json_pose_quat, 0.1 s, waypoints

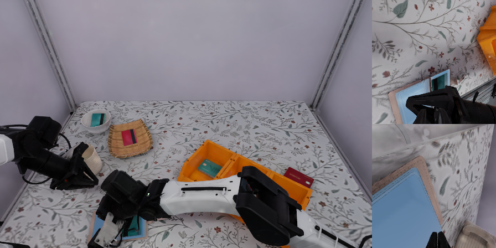R 177 262 26, 15 75 -64, 11 63 77, 0. L 227 283 114, 15 -59 -79, 7 -79 60, 13. Camera -165 -3 668, 76 3 -65, 3 -100 -2
{"right": {"position": [0.177, 0.262, 0.026], "rotation": [0.042, 0.083, 0.902, 0.421], "gripper": 0.000}, "left": {"position": [0.227, 0.283, 0.114], "rotation": [0.316, 0.945, 0.055, 0.061], "gripper": 0.013}}

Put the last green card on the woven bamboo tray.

{"right": {"position": [0.179, 0.251, 0.056], "rotation": [0.038, 0.085, 0.909, 0.406]}, "left": {"position": [0.187, 0.288, 0.104], "rotation": [0.362, 0.929, 0.058, 0.041], "gripper": 0.012}}
